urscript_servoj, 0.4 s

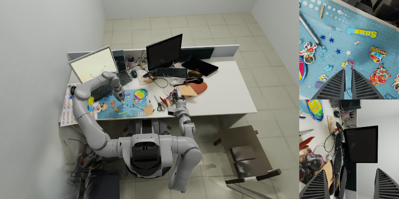R joints -126 13 10 -168 -82 16 56, 439 -240 286, 94 2 -33, 33 2 94, 119. L joints -18 37 131 -75 0 -31 -55, 544 226 45, 1 -1 -100, -42 91 -1, 16. Camera -189 -26 1308, 50 -1 -87, -4 -100 -2
servoj([-2.2011, 0.2255, 0.1816, -2.9392, -1.4329, 0.2772, 0.9730]) # right
rq_move(2) # right
servoj([-0.3117, 0.6461, 2.2822, -1.3131, -0.0054, -0.5382, -0.9591]) # left
rq_move(221) # left

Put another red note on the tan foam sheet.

servoj([-0.2975, 0.6460, 2.2843, -1.2772, 0.0027, -0.5701, -0.9510]) # left
rq_move(218) # left
